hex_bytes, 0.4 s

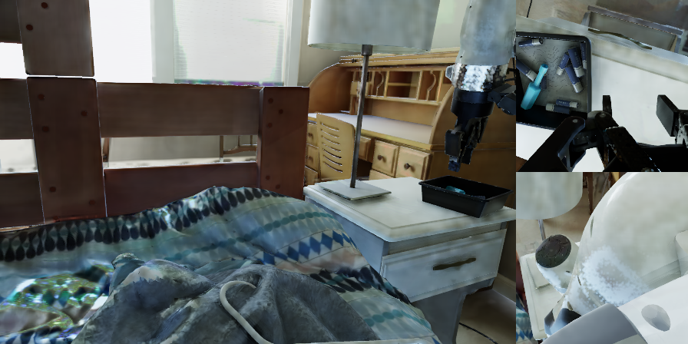R 451 164 761, 11 97 22, -76 23 -60, 47. Camera 374, 1 26 97, 100 -4 0

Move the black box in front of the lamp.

78A6AB96280C80B80E748
